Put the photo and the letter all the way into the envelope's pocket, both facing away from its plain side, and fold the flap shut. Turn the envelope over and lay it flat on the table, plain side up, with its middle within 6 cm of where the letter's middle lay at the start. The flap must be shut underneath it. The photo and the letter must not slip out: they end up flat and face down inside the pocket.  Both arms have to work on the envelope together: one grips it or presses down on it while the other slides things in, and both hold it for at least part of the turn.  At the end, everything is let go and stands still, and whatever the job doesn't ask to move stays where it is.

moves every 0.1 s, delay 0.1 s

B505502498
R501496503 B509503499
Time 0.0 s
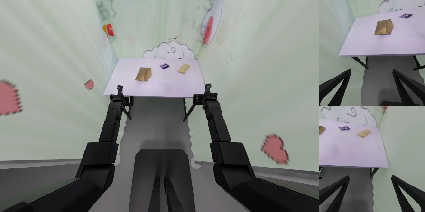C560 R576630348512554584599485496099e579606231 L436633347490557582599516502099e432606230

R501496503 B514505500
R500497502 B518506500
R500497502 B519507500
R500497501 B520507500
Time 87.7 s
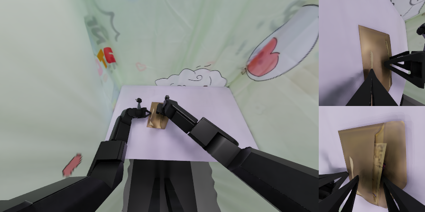C560 R501649323467594512593534486055e569594266 L484649324572562530569431479000e439603234

R504501504 L492506502
R502501505 L491504503
R500502505 L491504503
R496502505 L490504503
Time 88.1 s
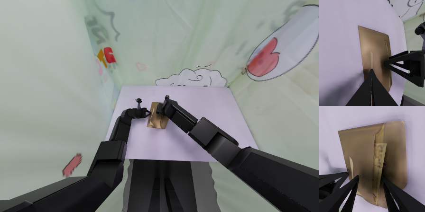C560 R500652321468594512593534487055e567597264 L482652322573561531568430478000e438606231

R495502504 L490504503
R493502503 L491504503
R493502502 L491504503
R497502501 L490504503
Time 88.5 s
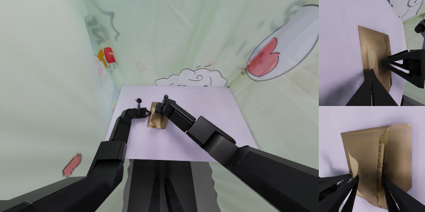C560 R497652323468594512593534486055e565596265 L482652322573561532568430478000e438606231

R499502501 L491504503
L491504503
L491504503
L491504503
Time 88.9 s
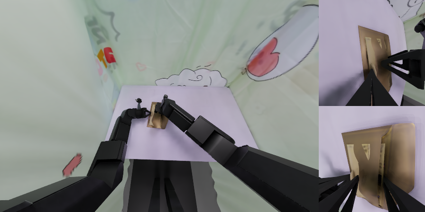C560 R497652323468594512593534486055e564596265 L482652322573561532568430478000e438606231

L490504503
L491504503
L491504503
L491504503
L491504503
L491504503
L491504503
L491504503
L491504503
L491504503
L490504503
L491504503
L491504503
L491504503
L490504503
L491504503
L491504503
R504500498501499503500 L494499501
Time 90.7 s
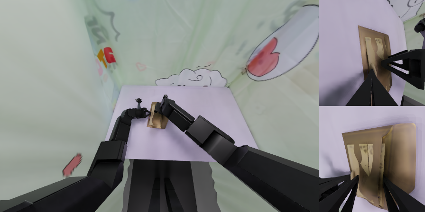C560 R496652323468594512593534486055e564597265 L482652322573561532568430478000e438606231

R508498497501499506500 L497493500
R511498496502500508493 L497488501
R512499495503502509493 L496484501
R510500494502502510492 L493483504504499499500
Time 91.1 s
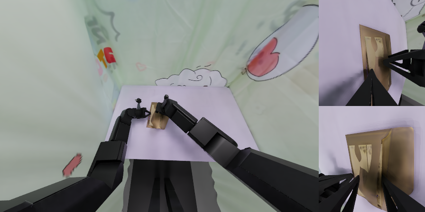C560 R498648325460590514590542487049e568595264 L483649324572563529569430481000e439603234

R509499495503501510500 L489483507505499499500
R510499496503502509493 L483487510504499500500
R511499495502502508500 L479488512505498499500
R509499496502501505500 L478490513505497500500
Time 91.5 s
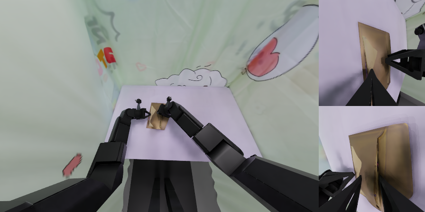C560 R499648323448583518583555487040e572597257 L482648322573563527568430481000e439603233

R509499497502501505500 L482495512504497501500
R508499497502501507500 L488497512504498500500
R510501497502501505500 L489497511504499500500
R509501497502501505491 L490499510503498500500
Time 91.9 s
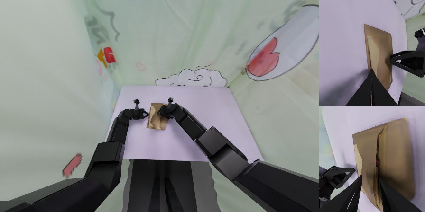C560 R500648322440578520577563489039e575598252 L480649322573563528568430480000e437603233

R507500497502501507491 L491501510502498500500
R510502495501502505500 L492502509
R510503497 L493502508
R507501499 L494502506
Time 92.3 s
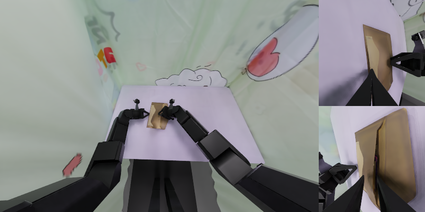C560 R499650318434572522572569490029e575602247 L479652321574561530567429479000e436605231

R506499501 L494502505
R506499501 L494502506
R506499501 L493501507
R504499501 L493501506
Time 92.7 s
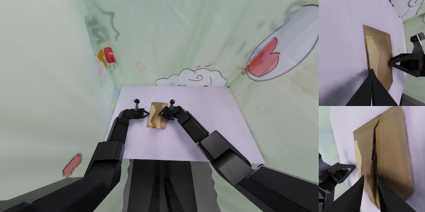C560 R500651318435572522572569489029e576602246 L479652321574560531567429479000e436605231

L494502505
L494501506
L493501506
R501502499 L493501506
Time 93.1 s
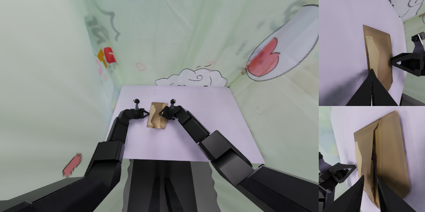C560 R500650319434572523572569490029e576602246 L479652321574560531567429479000e436605231

R501502499 L494501506
L494501506
L493501506
L493501506
L494501506
R497501501 L491501509501497502505
R495501501 L489501512501496503500
R492500501501500501500 L489501510501497503500
R492500501502501502500 L490501508501498502500
